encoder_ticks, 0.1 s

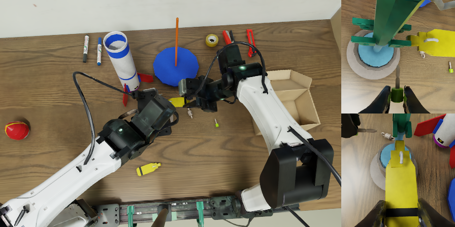R joints 8 97 76 -55 -44 -81, 331 -90 180, 6 72 -70, 99 1 10, 29. L joints -49 83 67 -42 -12 -49, 274 -1 185, 50 -23 -83, 0 -97 26, 10. Camera 54 -25 835, 34 -2 -94, -7 -100 0
2134,3148,2908,1417,1543,1122,29,1489,2998,2813,1574,1909,1491,10

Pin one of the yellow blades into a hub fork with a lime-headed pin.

2140,3143,2909,1422,1551,1133,0,1489,2998,2813,1574,1909,1491,0
